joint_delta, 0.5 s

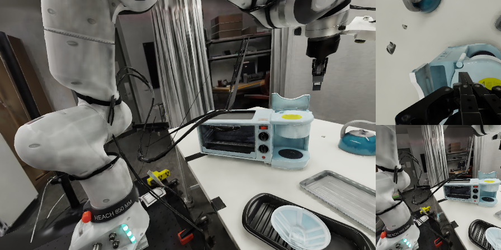R joints -44 21 33 -94 1 127 -128, 701 -150 306, 29 14 -95, -87 -37 -32, 0. Camera 62 -427 426, 40 86 -32, 87 -46 -16

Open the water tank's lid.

R506497486504493494502500
